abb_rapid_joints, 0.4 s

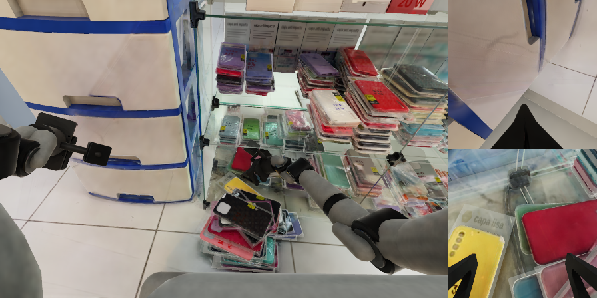R joints -16 7 -19 -61 -18 8 -41, 623 -42 71, 43 60 -67, 86 -49 12, 84. L joints -76 93 -93 -119 -22 27 -21, 439 420 354, 65 28 -70, -76 24 -60, 0. Torso joints 12. Base. Camera 67 58 713, 72 -1 -70, 1 -100 2
T_ROB_R: MoveAbsJ [-16.2,7.1,-18.5,-61.0,-18.0,7.5,-40.9], vmax, fine, tool0;
T_ROB_R: g_MoveTo 84.5;
T_ROB_L: MoveAbsJ [-75.5,93.3,-93.5,-118.8,-21.6,26.6,-20.8], vmax, fine, tool0;
T_ROB_L: g_MoveTo 0.0;
Set_torso [11.9];
Set_base [0.0,0.0,0.0];

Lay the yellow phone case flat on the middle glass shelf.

T_ROB_R: MoveAbsJ [-13.8,0.4,-18.8,-59.6,-18.8,16.9,-33.5], vmax, fine, tool0;
T_ROB_R: g_MoveTo 84.9;
Set_base [-0.3,-0.1,0.0];
